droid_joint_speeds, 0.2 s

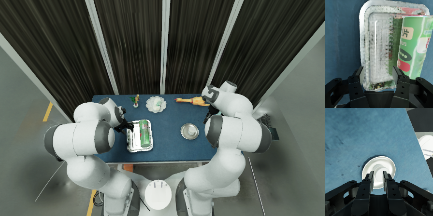R joints -7 4 -8 -132 14 118 56, 436 -319 159, -23 27 -93, -78 52 35, 17. L joints -21 -4 25 -155 -25 141 -30, 370 228 95, -11 -30 -95, 18 -94 28, 52. Camera -167 -4 1185, 57 -1 -82, 2 -100 2

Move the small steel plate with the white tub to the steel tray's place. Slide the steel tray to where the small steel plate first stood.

[-0.12, 0.69, -0.05, 0.51, 0.35, -0.20, 0.16, 0.80, 0.26, 0.12, 0.42, -0.04, -0.89, -0.11, 1.47, 0.75]
